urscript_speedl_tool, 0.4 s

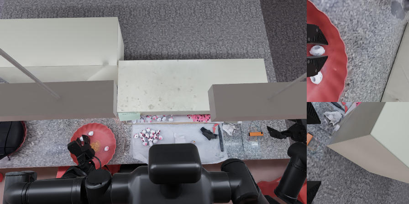R 602 1104 243, -29 83 48, 85 -1 52, 108. L -396 1259 178, -40 71 59, 83 0 56, 22. Camera 1283, 0 95 30, 100 0 0

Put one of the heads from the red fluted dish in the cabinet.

speedl(in_tool([0.000, 0.000, 0.000, 0.00, 0.00, 0.00]), a=5) # right
rq_move(0) # right
speedl(in_tool([0.018, -0.002, -0.022, -0.02, 0.00, 0.02]), a=5) # left
rq_move(226) # left
